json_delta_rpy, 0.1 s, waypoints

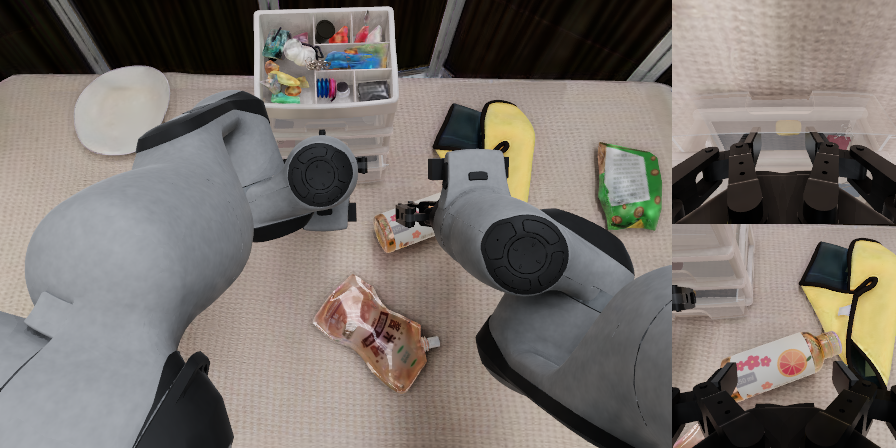R 530 -182 141, 50 1 -87, 3 -100 0, 85. L 644 -7 64, 50 0 -87, -3 100 -1, 41. Camera 236 -24 834, 36 0 -93, 0 -100 0

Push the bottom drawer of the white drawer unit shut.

{"right": {"position": {"x": 0.0, "y": -4.0, "z": -8.0}, "rotation": {"roll": 9.2, "pitch": 4.7, "yaw": -15.3}}, "left": {"position": {"x": -10.0, "y": 0.0, "z": 10.0}, "rotation": {"roll": 0.6, "pitch": 2.0, "yaw": 0.4}}}
